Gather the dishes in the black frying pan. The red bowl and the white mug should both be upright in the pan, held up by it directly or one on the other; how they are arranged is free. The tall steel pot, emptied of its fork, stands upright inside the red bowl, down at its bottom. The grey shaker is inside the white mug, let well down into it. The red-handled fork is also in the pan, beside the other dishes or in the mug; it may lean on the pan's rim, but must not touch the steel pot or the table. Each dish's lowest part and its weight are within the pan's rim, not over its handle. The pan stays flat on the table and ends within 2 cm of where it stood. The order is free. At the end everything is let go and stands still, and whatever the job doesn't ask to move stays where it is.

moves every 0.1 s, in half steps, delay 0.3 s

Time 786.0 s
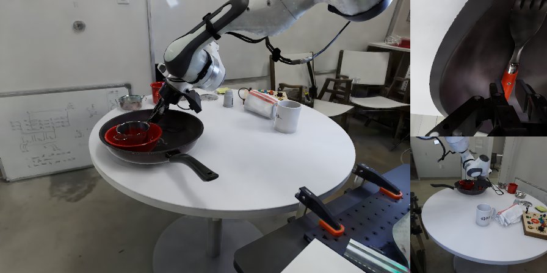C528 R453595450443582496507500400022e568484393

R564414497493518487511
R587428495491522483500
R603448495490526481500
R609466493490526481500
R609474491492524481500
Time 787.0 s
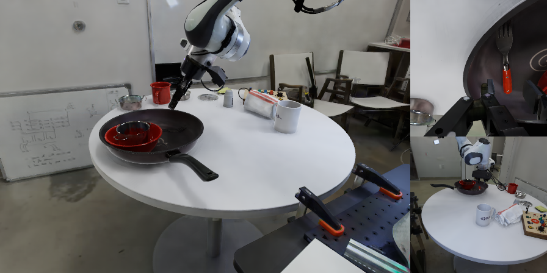C528 R476577453452588502489496401040e578459385

R561480495495516490500
R564478497495516490500
R568478498495518490500
R579476497493520489500
R556480497495516492500
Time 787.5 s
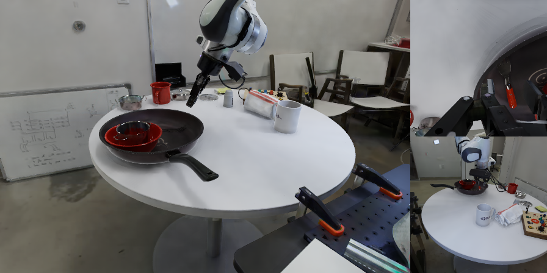C528 R489575453458591503480494402040e581452381

R560478497495516492500
R564476499495518490500
R574476498495520488500
R554478501497516492500
R556476499497516492500
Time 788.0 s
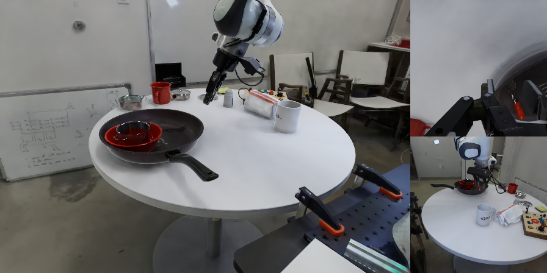C528 R505573453465594504470493405040e585445376

R560476499497516492500
R572474500495518490500
R552478502497514492500
R556476503497516492500
R558476503495518490500
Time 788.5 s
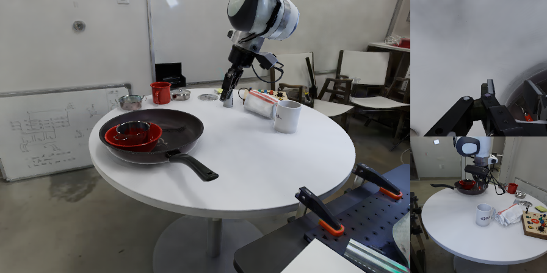C528 R519570453471596505461493408040e587440371

R570476502495520490500
R550478504497514492500
R554478504497514492500
R558478505497516490500
R570478506497518488500
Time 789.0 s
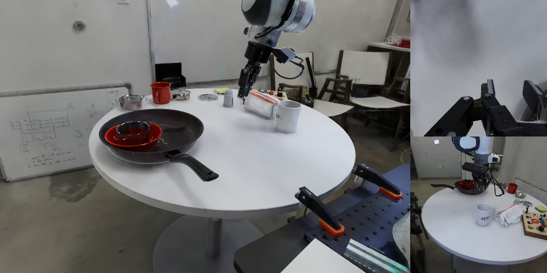C528 R534568454478597505451493413040e589436366

R550480506499514490500
R556482507497514488500
R562486507497516488500
R576488508495518484500
R557490509499514488500
